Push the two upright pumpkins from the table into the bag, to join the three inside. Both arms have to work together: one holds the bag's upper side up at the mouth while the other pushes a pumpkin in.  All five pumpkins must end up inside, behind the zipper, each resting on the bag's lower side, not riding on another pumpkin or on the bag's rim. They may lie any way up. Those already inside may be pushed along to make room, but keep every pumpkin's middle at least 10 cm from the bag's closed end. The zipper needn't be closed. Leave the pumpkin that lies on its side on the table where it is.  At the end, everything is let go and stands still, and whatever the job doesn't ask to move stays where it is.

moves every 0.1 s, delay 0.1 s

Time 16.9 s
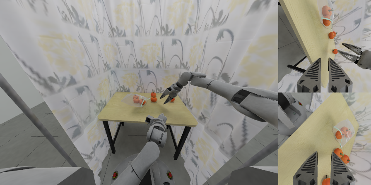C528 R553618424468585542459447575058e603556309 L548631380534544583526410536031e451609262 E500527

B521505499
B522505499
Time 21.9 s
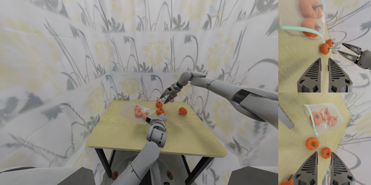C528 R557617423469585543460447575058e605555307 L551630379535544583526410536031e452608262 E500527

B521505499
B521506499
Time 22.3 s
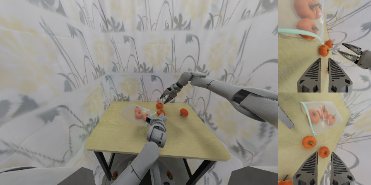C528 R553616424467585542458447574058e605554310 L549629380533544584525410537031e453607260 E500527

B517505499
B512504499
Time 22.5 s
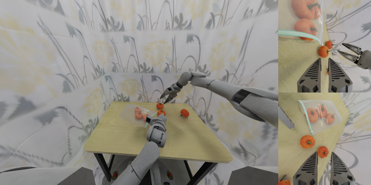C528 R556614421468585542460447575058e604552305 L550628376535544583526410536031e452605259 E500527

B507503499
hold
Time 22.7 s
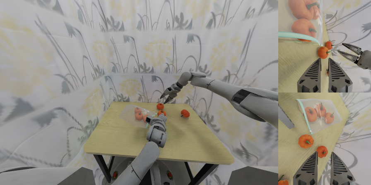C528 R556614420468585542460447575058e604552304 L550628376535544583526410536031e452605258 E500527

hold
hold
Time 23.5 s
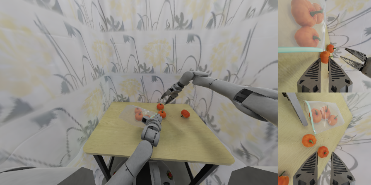C527 R559614419467586539450449570058e606551308 L542632384535544583526410536031e445605264 E500527

R508507489500491496500e506489499 L485503510
R507502494501491497500 L489500508500501500495
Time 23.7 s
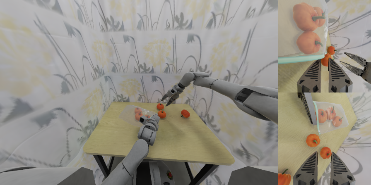C527 R560617416467587536444451567058e607550308 L539633386535544583526411536031e443605264 E500527

R505505495501491497500 L491499507500501500495e497500498
R503511495501491497500 L496499504501500500480e501501496
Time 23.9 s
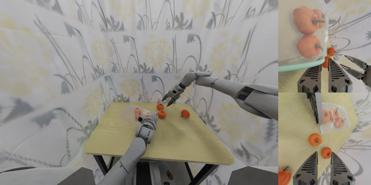C527 R561619414466588534438452562058e607549308 L537633388536544583527410536020e442605264 E500527

R503513496501491497500 L501500500500500500484
R503516496500492497500 L501500499500500500485
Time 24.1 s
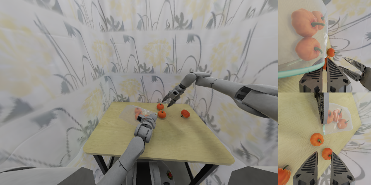C527 R562622413466588532433453558058e605549309 L537633388536544583527410536005e442605264 E500527

R502518496500492497500e492497507 L500500500500500500494
R500511498500495498500e496496504 L500492501499500499500
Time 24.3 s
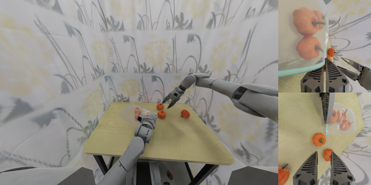C527 R562626411466589530430455555058e604549310 L537633388536544582527411536003e442605264 E500527

R501499503 L499486501499500497500
R500498502 L498477503498500495500
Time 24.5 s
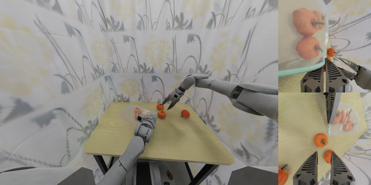C527 R562625412466589530429454554058e604548311 L537630388536544582525410536003e442605264 E500527

L498477502497500495497
L498477503498500495497
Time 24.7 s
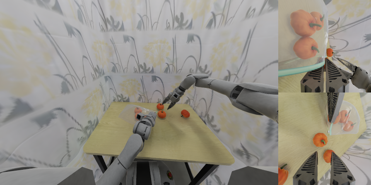C527 R562625412466589530429454554058e604548311 L536626389538544581522410539003e441605265 E500527

L500486502499501497497e504501497
L500489501499501498497e504501496
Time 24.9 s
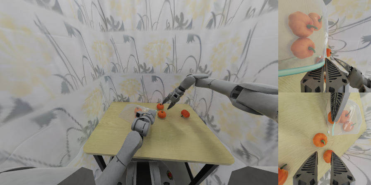C527 R562625412466589530429454554058e604548311 L535622390539544581520410539003e442605265 E500527

L501490499499500497497
Re503495500 L499489501499500497498
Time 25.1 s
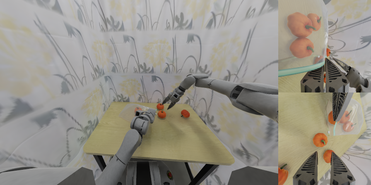C527 R562625412466589530429455554058e604548311 L536620389540544581519410539003e443605264 E500527

Re503494500 L499492501
R499494504 L499492501499500498498
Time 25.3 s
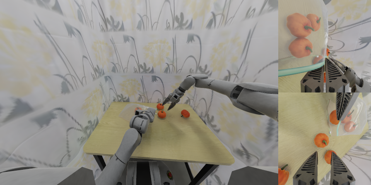C527 R562626412466589530429455554058e604547311 L535619389540544580518410540003e443605264 E500527

R499498501 L500493501
L500494501
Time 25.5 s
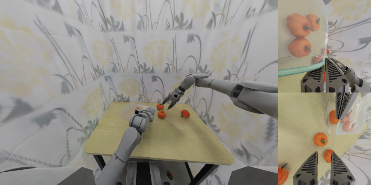C527 R562625412466589530429455554058e604547311 L535618390541544580516410541003e443605264 E500527

L500494501500500499498
L500493501499500498498
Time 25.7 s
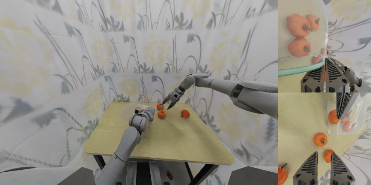C527 R562625412466589530429455554058e604547311 L535617390541544580516410541003e443605265 E500527

L500495500
L500497500
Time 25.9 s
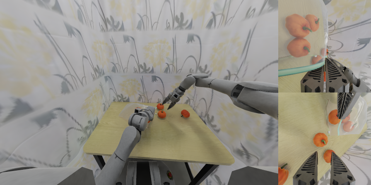C527 R562625412466589530429455554058e605547311 L535616390541544580515410542003e443605265 E500527

hold
hold
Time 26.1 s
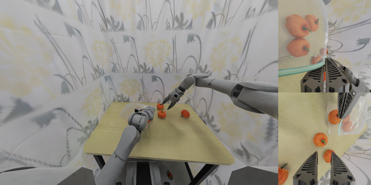C527 R562625412466589530429455554058e605547311 L535616390541544580515410542003e443605265 E500527

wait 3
R499515499
R497530497500502500500
R500529494
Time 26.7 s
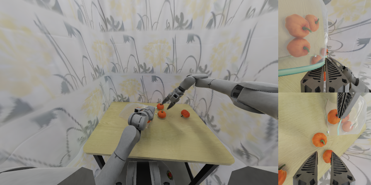C527 R561629413466588532430453554058e605548310 L535616390541544580515410542003e443605265 E500527

R500527493
R500528496
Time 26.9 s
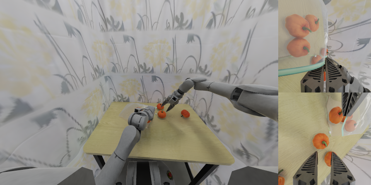C527 R561633412466588532430454555058e605550309 L535616390541544580515410542003e443605265 E500527

R498528493
R497523492
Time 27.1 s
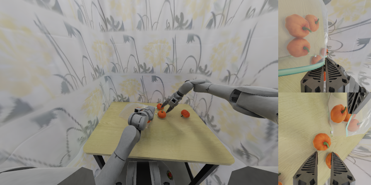C527 R560638411466589532430454555058e605552309 L535616390541544580515410542003e443605265 E500527

R496514487499496499500
R496508483498494499500
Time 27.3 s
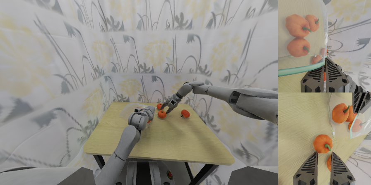C527 R559640410466589531430454554058e605552308 L535616390541544580515410542003e443605265 E500527

R496505478497495500500
R498504475497497500500
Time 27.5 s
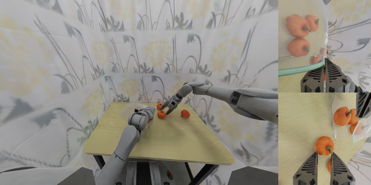C527 R558640406465589528428455552058e606552307 L535616390541544580515410542003e443605265 E500527

R499504469496505500500
R501504466495512500500
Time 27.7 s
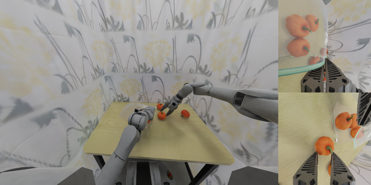C527 R556641401465590527429456554058e610552303 L535616390542544580515410542003e443605265 E500527

R502504462494515501500
R501504462494516502500
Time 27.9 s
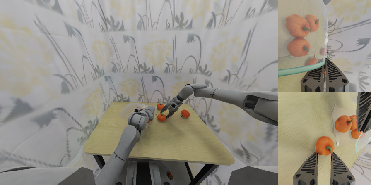C527 R556641393467590527437457565058e617552295 L535616390542544580515410542003e443605265 E500527

R497503462493517504500
R495503462493518505500
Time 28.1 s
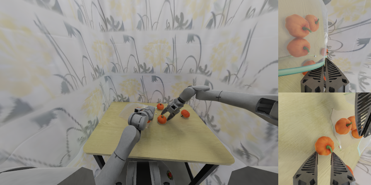C527 R554641386467590527447458574058e621551289 L535616390542544580515410542003e443605265 E500527

R490503464492516505500
R485503466491514506500
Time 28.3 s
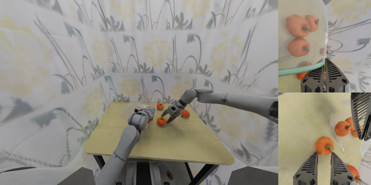C527 R552641381467591526455460580058e623551286 L535616390542544580515410542003e443605265 E500527

R490502480495508504500
R489503485496509504500e503506491
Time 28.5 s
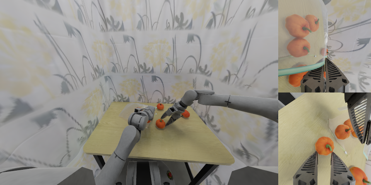C527 R550641376465590525462462584058e624551283 L535616390542544580515410542003e443605265 E500527

R483502484494514506500e502507491
R480507480492517507500
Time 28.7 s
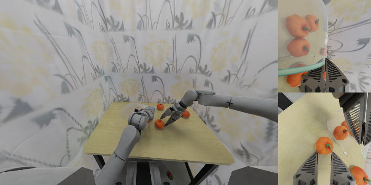C527 R546640375463589525472463589058e625552282 L535616390542544580515410542003e443605265 E500527

R483506486494517506500
R482503494495516506500
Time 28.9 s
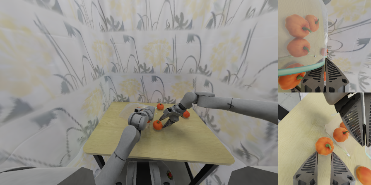C527 R542641373462588527488467594058e625553280 L535616390542544580515410542003e443605265 E500527

R480503497495516507500
R478502504496510510500
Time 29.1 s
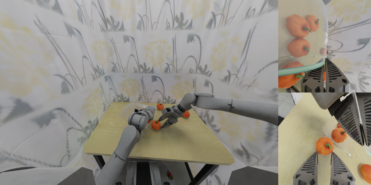C527 R539640373461587528498469595058e624553281 L535616390542544580515410542003e443605265 E500527

R477503507497504513500
R478502511498502517500
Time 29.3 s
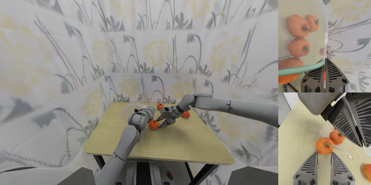C527 R535640375454584528504471596058e624555281 L535616390542544580515410542003e443605265 E500527

R478501511498501519500
R479502511498501519500
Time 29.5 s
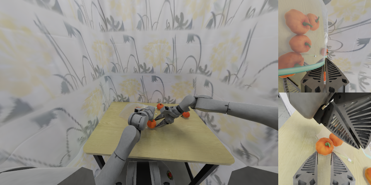C527 R530640377444578527509473596058e623557281 L535616390542544580515410542003e443605265 E500527

R478501511499502519500
R477501510500502519500
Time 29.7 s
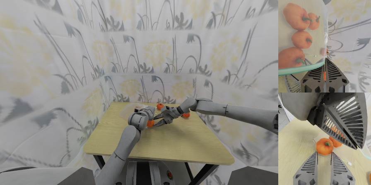C527 R526639380434570528514475596058e622560281 L535616390542544580515410542003e443605265 E500527

R477502510500502519500e484530500
R478503510500502519500e481532501
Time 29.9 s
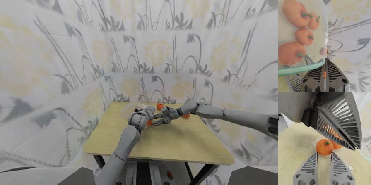C527 R522637384426560530519475595058e619565281 L535616390542544580515410542003e443605265 E500527

R478509503499501518500
R495506498501499507509
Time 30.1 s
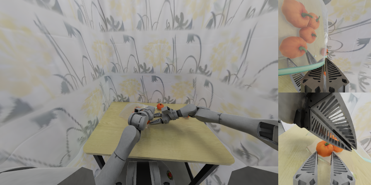C527 R519638386419550531523478595058e616570282 L535616390542544580515410542003e443605265 E500527

R510503494503498497509
R526498499506496489506
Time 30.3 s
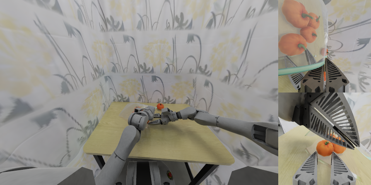C527 R520638384419550531522477595065e616570281 L535616390542544580515410542003e443605265 E500527

R534495508507496486500
R525494509505497490500
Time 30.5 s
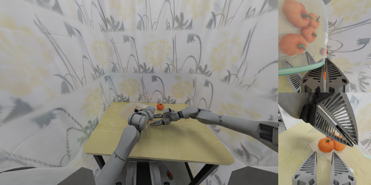C527 R526638385424557531516471594066e618568281 L535616390542544580515410542003e443605265 E500527

R523492515506497490500
R526491520507496487500
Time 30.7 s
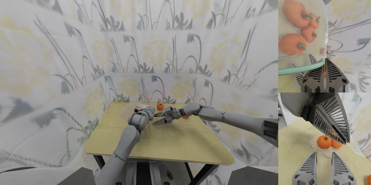C527 R530638386427561531512467594066e619565282 L535616390542544580515410542003e443605265 E500527

R522490519506497490500
R520489521506497489500
